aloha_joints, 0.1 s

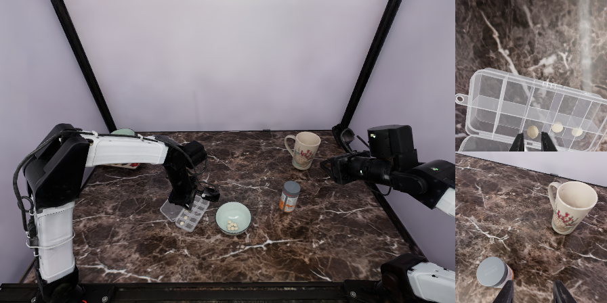R joints 25 49 43 -28 0 0, 278 -291 218, 76 31 -57, 37 -93 -1, 37. L joints -43 113 81 -54 4 55, 266 132 41, -2 -11 -99, -99 15 1, 17. Camera -176 -1 655, 76 0 -65, 0 -100 -1
[-0.758, 1.979, 1.412, -0.945, 0.078, 0.961, 0.18, 0.435, 0.849, 0.748, -0.495, 0.001, 0.000, 0.40]

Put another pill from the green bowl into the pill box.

[-0.777, 1.922, 1.474, -1.025, 0.083, 0.906, 0.18, 0.435, 0.849, 0.748, -0.495, 0.001, 0.000, 0.39]
